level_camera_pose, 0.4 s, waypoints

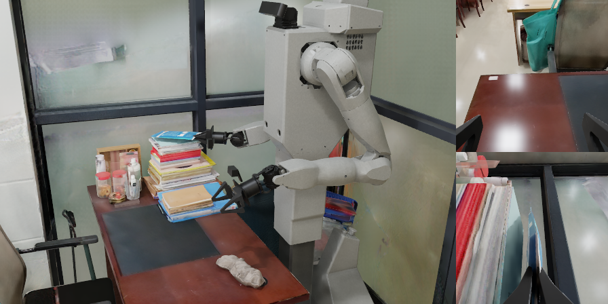R -162 719 2182, -99 0 10, 0 -100 1, 4. L -30 723 1464, -88 36 -32, -34 1 94, 89. Camera 1004, 0 34 94, 100 0 0
R460680796401500510500400501004 L493681616412536468466501594089

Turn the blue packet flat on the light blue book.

R467681811407501464499400500000
